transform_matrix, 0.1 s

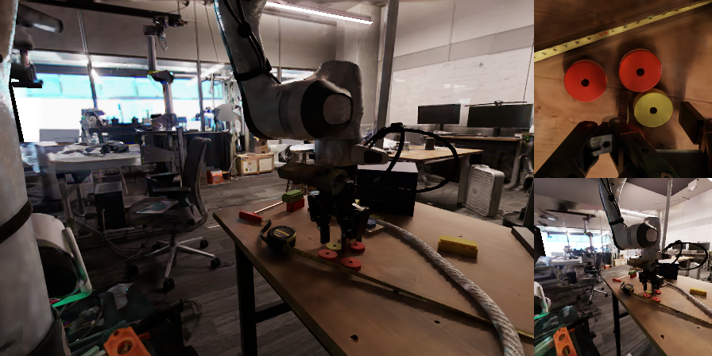R 502 3 12, 0 0 -100, 10 99 0, 48. Camera 65 -296 269, 64 74 -22, 76 -65 -2
matrix: -0.995 0.103 0.004 0.502 0.103 0.995 -0.003 0.003 -0.004 -0.003 -1.000 0.012; gripper: 0.048

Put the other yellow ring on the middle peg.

matrix: -0.995 0.102 0.004 0.502 0.102 0.995 -0.003 0.003 -0.004 -0.003 -1.000 0.012; gripper: 0.044
